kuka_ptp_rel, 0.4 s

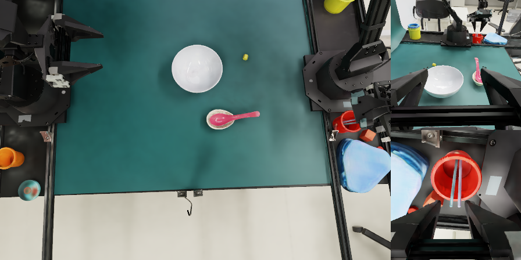R joints 104 -36 64 -1 59 100, -138 -499 83, -2 0 -100, 100 8 -2, 30. L joints 1 -57 71 -1 -12 -2, 2 187 273, 1 -100 -7, -100 -2 6, 68. Camera -276 -12 764, 19 -1 -98, -5 -100 0

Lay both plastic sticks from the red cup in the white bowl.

R: PTP_REL {A1 -0.21, A2 0.97, A3 0.26, A4 0.01, A5 -1.24, A6 -0.19}
R: GRIP(31.1)
